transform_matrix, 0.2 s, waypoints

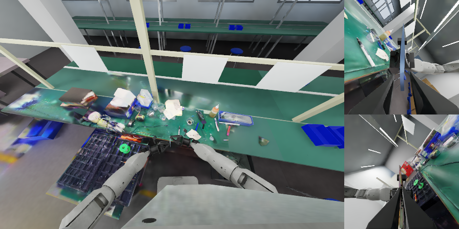R 444 66 134, 24 94 23, 57 6 -82, 6. L 401 92 106, 32 -94 15, -56 -6 83, 36. Base. Camera 157 62 896, 56 0 -83, -2 -100 -1
right matrix: 0.787 0.567 0.241 0.444 -0.329 0.056 0.943 0.066 0.521 -0.822 0.231 0.134; gripper: 0.006
left matrix: 0.768 -0.556 0.317 0.401 0.344 -0.060 -0.937 0.092 0.540 0.829 0.145 0.106; gripper: 0.036
base: 0.000 0.000 0.000

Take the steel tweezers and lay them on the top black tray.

right gripper: 0.000
left matrix: 0.768 -0.557 0.316 0.401 0.344 -0.058 -0.937 0.086 0.540 0.829 0.147 0.106; gripper: 0.000
